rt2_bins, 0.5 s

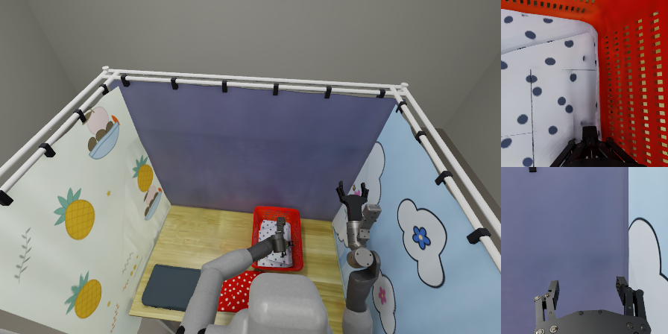R 518 -256 586, 95 0 31, 0 -100 0, 72. L 538 -90 32, 44 -29 -85, 3 -94 33, 0. Camera -81 79 1283, 68 5 -73, 9 -100 2

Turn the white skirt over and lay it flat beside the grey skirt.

0 128 128 128 128 128 128 0 127 132 148 128 128 128 255
